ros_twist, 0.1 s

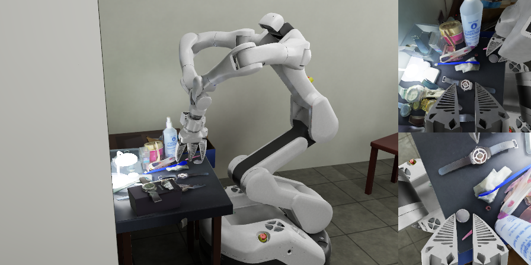R 319 -160 25, 0 0 -100, 88 -47 0, 47. L 433 -22 96, 12 -33 -94, -99 -10 -10, 52. Camera 973 1691 877, -32 -88 -34, -94 34 0

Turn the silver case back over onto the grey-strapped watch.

right_twist: {linear: {x: -0.001, y: 0.006, z: -0.015}, angular: {x: 0.00, y: 0.00, z: 0.00}}
right_gripper: {position: 0.048}
left_twist: {linear: {x: 0.000, y: 0.000, z: 0.000}, angular: {x: 0.00, y: 0.00, z: 0.00}}
left_gripper: {position: 0.054}
